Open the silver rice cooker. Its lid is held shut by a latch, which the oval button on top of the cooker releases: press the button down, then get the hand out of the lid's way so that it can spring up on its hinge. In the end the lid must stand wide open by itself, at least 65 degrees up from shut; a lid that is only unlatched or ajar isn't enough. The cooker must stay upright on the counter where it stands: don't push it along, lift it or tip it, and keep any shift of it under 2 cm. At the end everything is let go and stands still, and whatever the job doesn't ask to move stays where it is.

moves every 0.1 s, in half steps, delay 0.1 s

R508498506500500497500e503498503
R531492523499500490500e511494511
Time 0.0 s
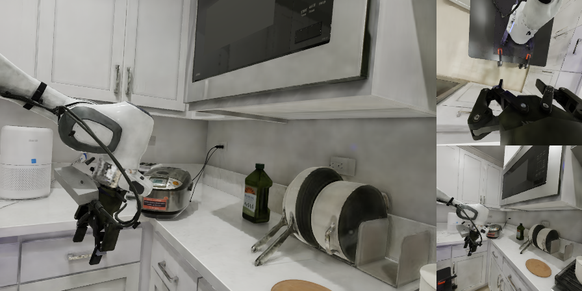C501 R428570396471596498427479564087e347473341

R567484552500500477500e525486525
R606470592500500463500e542478542
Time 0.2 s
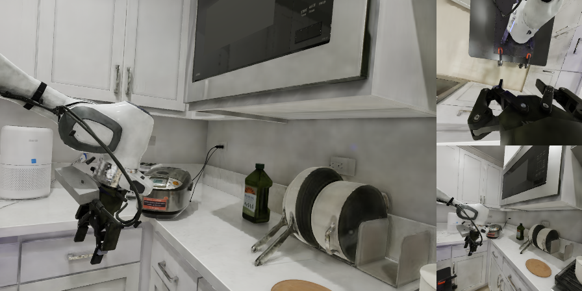C501 R430569397473596498426480564087e347472341

R636456636501498453500e561470561
R652444682504496445500e576466579
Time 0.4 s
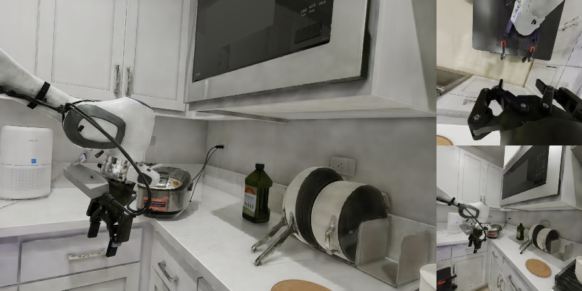C501 R437567404483598500424487564087e349471344

R653432732511492441500e589466597
R609452677507494459500e571474579
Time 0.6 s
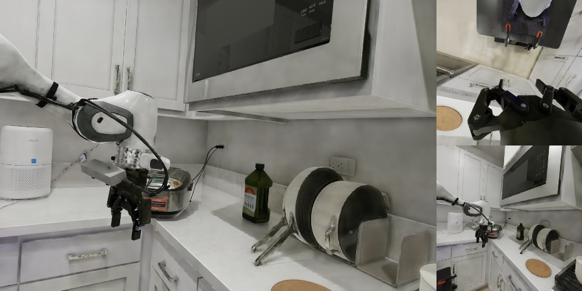C501 R448562417498600503422496562087e353469348

R595446708514492458500e574480588
R584434750525488455500e577486596
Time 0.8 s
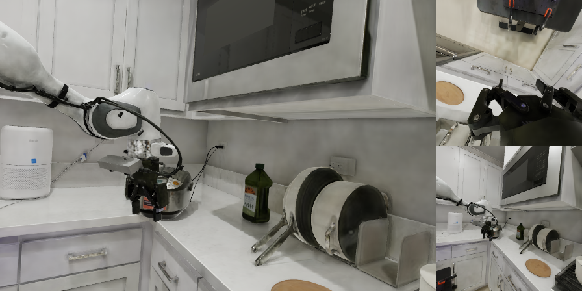C501 R455558433510599506420504560087e358467354

R561444699521490465500e558490575
R533436742528486466500e562496588
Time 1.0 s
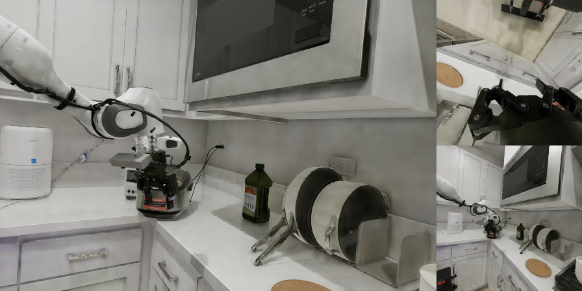C501 R461553450520597513419509558087e363466359

R508424781538482465500e564500597
R503440721531486474500e550502578
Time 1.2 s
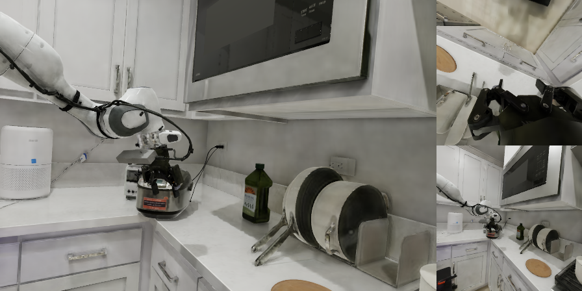C501 R462549467528594522417512555087e367466365

R469436746538482479500e552508589
R445428759545480480500e552514592
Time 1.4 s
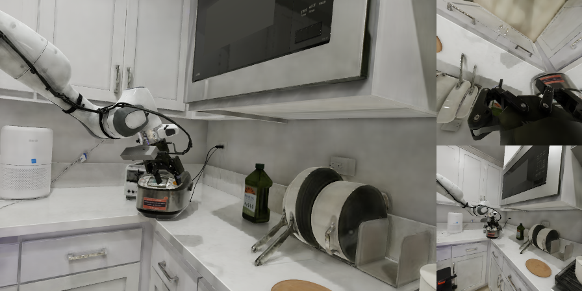C501 R460544487533589532415513552087e370466371

R458442698537486486500e541512572
R431440705540484491500e540516576
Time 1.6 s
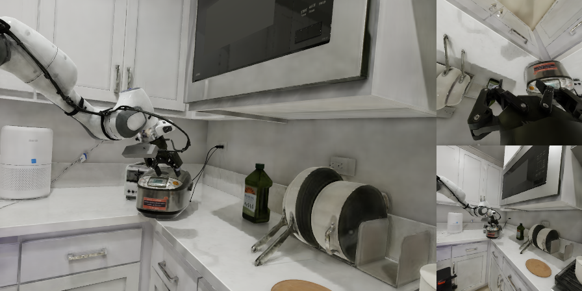C501 R456539504535583544413511548087e373467376

R418434698542482494500e538520575
R407428695544482496500e535522575
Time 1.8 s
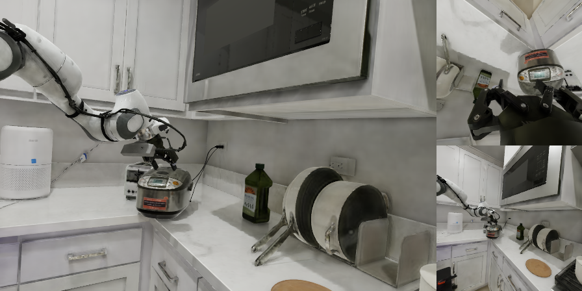C501 R450535518534578553411508545087e375468381

R411438666540484500500e530520566
R439456617528490500500e523518551
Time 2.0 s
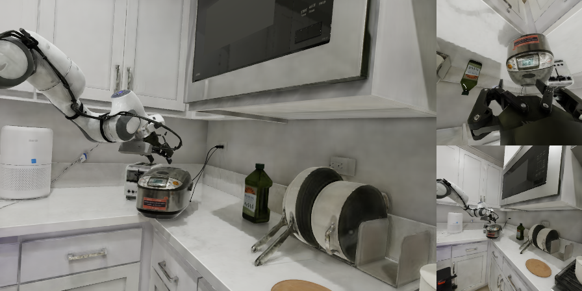C501 R441529532532571563409505541087e377469386

R475474568517496500500e518512532
R497484534508500500500
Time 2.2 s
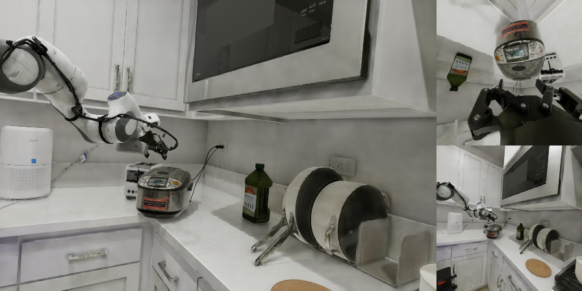C501 R435527541529567569408501538087e378470390

R509486517
R508488508
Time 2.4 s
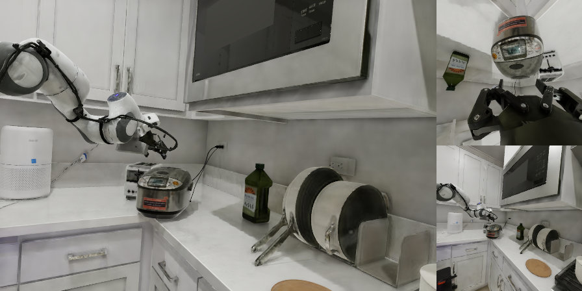C501 R435527543529566570407501538087e379470391

R507490507
R507492504
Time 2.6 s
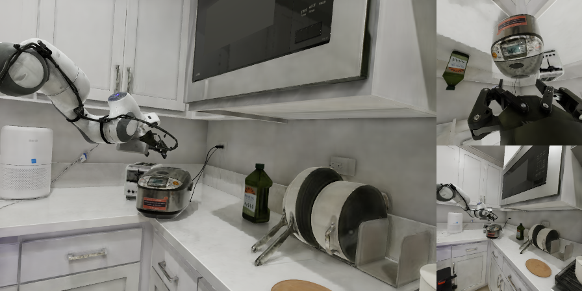C501 R435526543529565570407500538087e379470391

R507494504
R504496504
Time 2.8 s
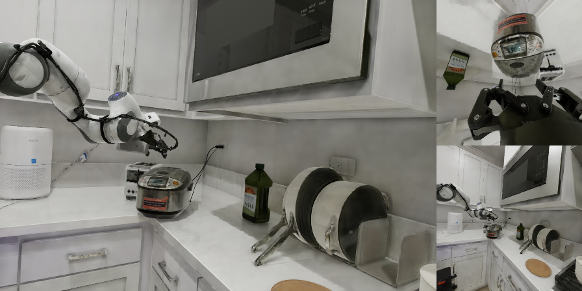C501 R435525543529565570408500538087e379470391

R503498503
hold
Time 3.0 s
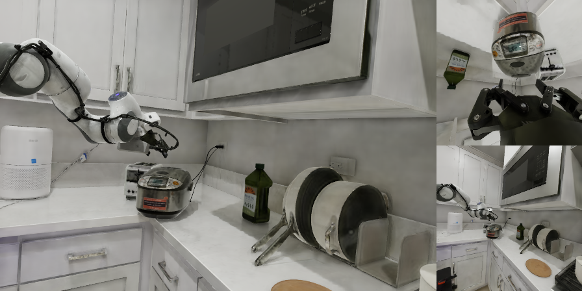C501 R436525544530565570408500538087e380471391

hold
hold
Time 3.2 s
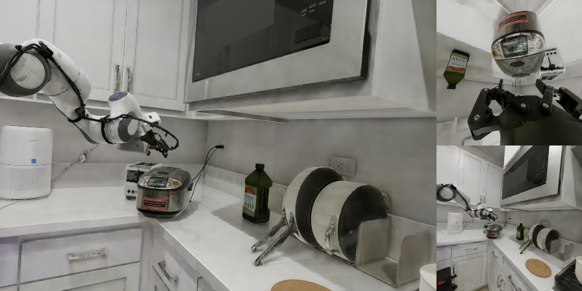C501 R436525544529565570408500538087e380471391

hold
R504514513500500500460
R507528527500500500460
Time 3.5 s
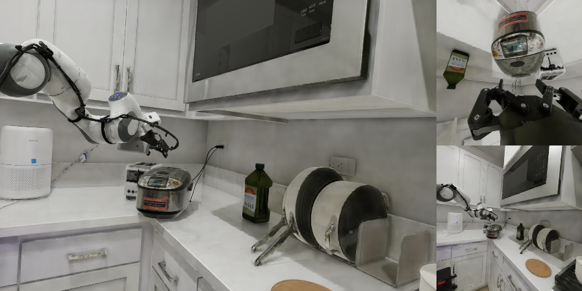C501 R436525544529565570408500538085e380471392

R510542538500500500460
R513552547500500500460
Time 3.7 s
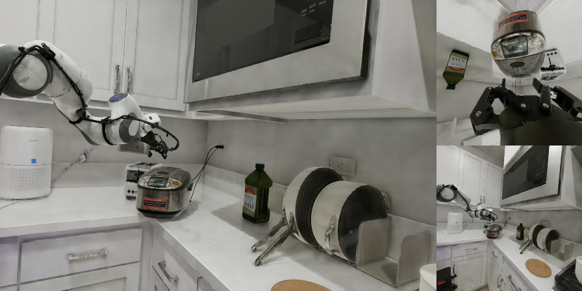C501 R436527545530565570408501538069e381471393

R514554548501500501460
R513552547501500501460
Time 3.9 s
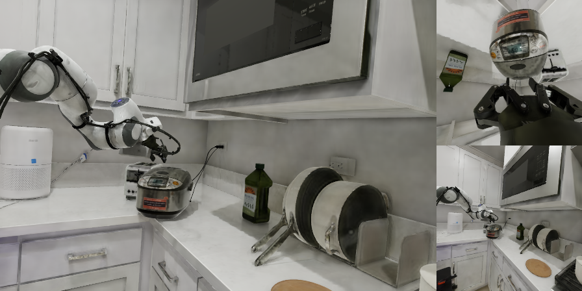C501 R437531548530565570408500538050e383473396

R510546541501500499460
R507540535501500499464
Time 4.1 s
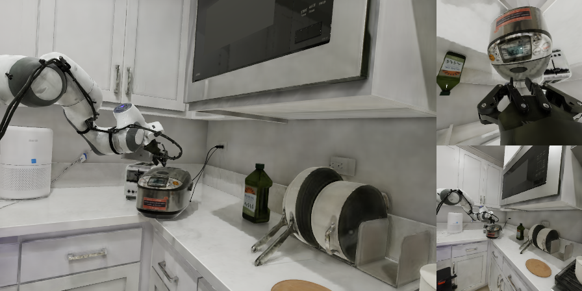C501 R438535551529565571408500538031e385475399

R504536530501500499473
R503532525500500500482
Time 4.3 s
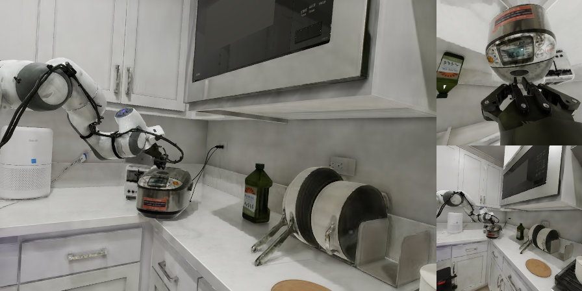C501 R439539553529564571408500538013e387476402

R503530523499500499492
R504528521
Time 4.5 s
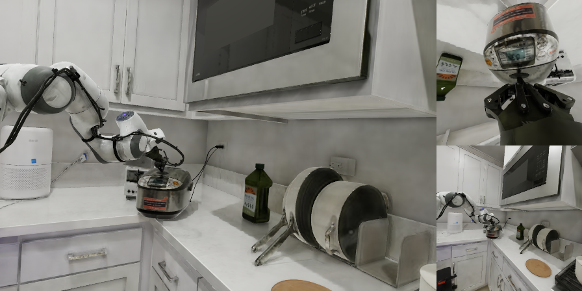C501 R439541555529564571408499538000e388478404

R506526523
R504536521
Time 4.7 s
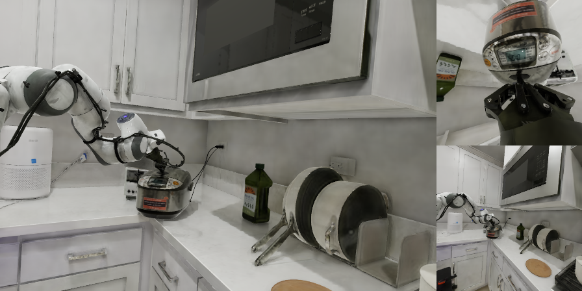C501 R440542556529564571408500538000e388479405

R501542521
R501550518
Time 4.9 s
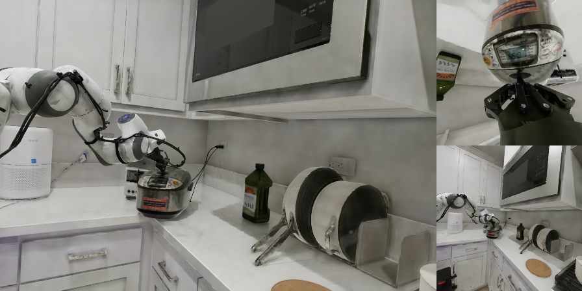C501 R440542557530563572408500538000e389479406

R500556517
R500560517
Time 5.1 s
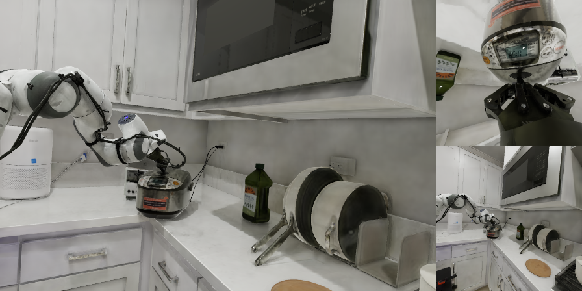C501 R441542558530562572408500538000e389480407

R499562516493500501500
R497566514493500501500
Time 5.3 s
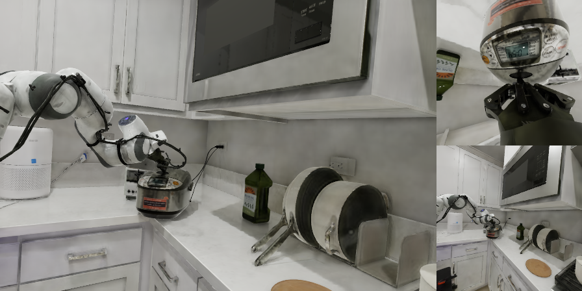C501 R441542559530562573408500538000e389480408

R491526483492500503500
R486486452490500501500
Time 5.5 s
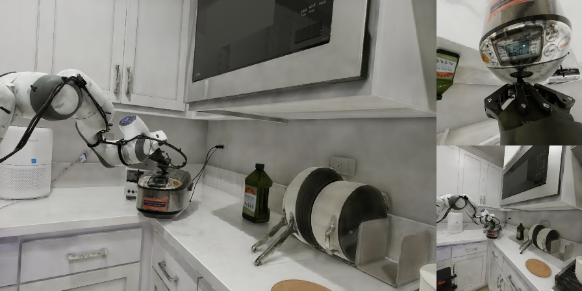C501 R442542560530561573408500538000e389481408

R481450419490500501500
R476424385489500503500
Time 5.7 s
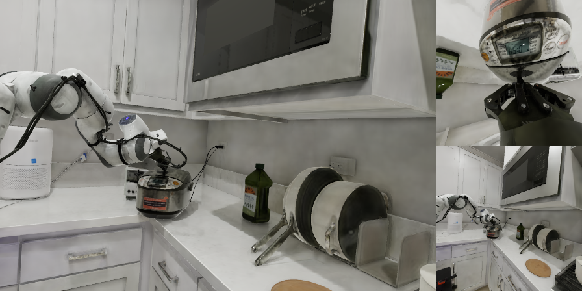C501 R442539560530560574408499538000e389480407

R473416357484500501540
R467410340486498500540
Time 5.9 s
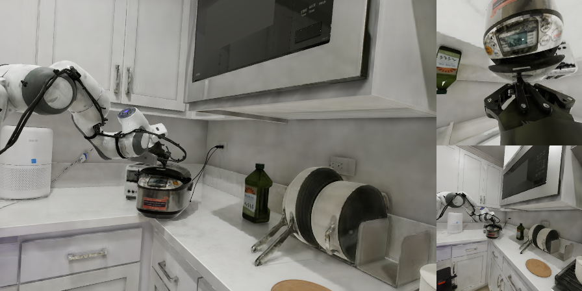C501 R441532555530560574408498539001e387477402

R469440370486498500540
R470478402487498499540
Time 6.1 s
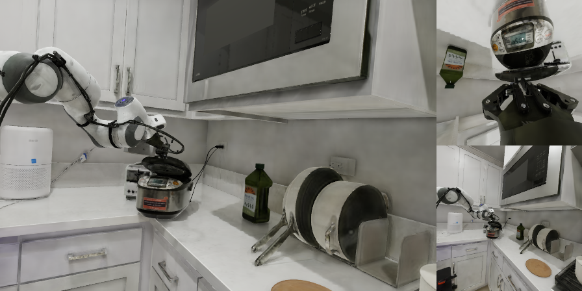C501 R441523547530560574408497539016e383472394

R476508436487498499540
R484524459489498500540
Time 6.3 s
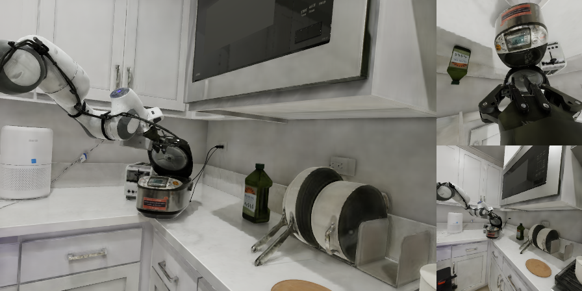C501 R439519542530561573408499539034e379470389

R490526470490498501540
R493518473492498500539
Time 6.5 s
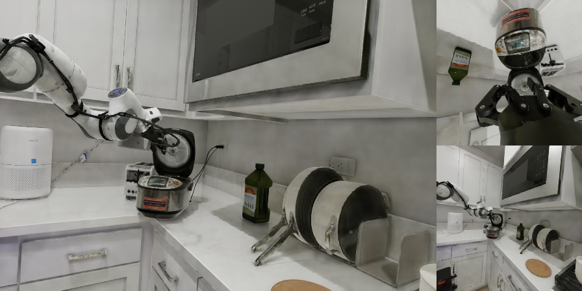C501 R438520540530562573408499539051e378469388

R494508477494498500531
R493500482496500501522
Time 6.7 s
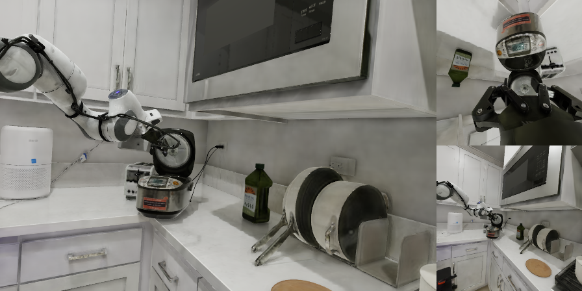C501 R438522539530563572408500538069e378469387

R494496489497500500513
R497496494
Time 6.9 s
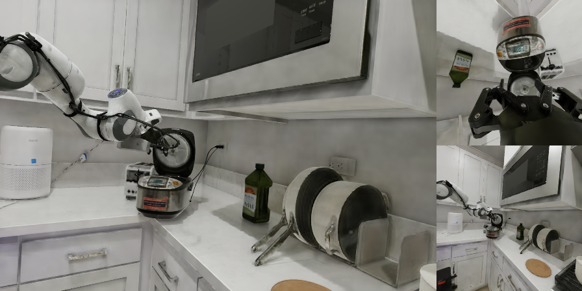C501 R438522537529564571408500538085e377469386

hold
hold
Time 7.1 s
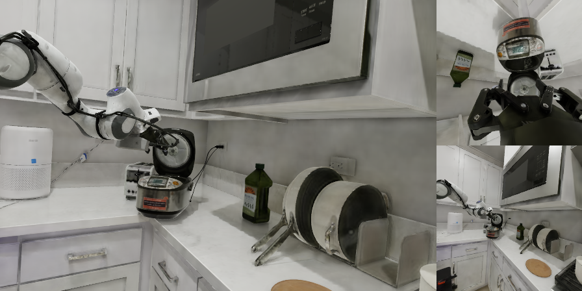C501 R437522537529564571408500538087e376469386

R501502504
R503502506
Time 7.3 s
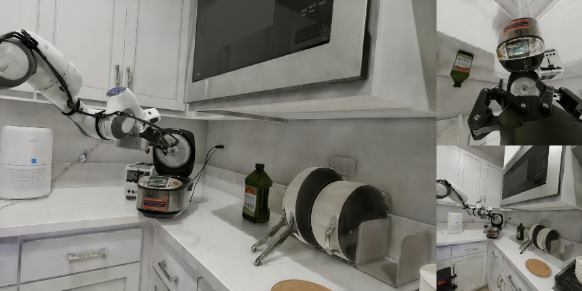C501 R437522536529565571408501538087e376468386

R503500506
R503500506
R503500506
R503500506
R503500506
R503500506
R503500506
R503498506
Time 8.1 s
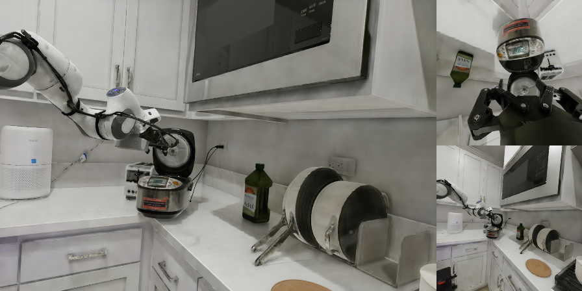C501 R437522536529565570408500538087e376469386

R503496506
R501496504
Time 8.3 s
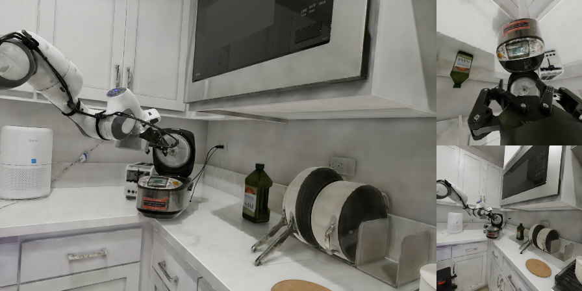C501 R437522537529565570408500538087e376469386

R501496504
hold
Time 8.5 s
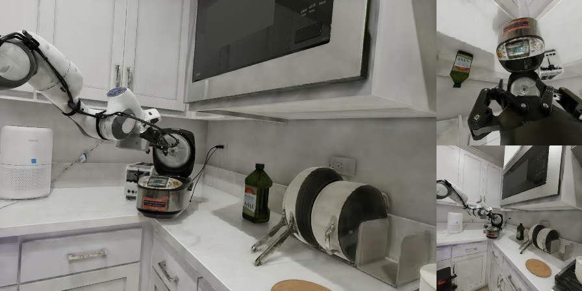C501 R437522537529565571408500538087e376469386

hold
hold
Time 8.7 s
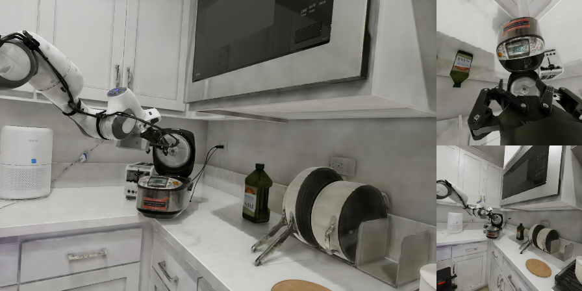C501 R437522537529564571408500538087e376469386

hold
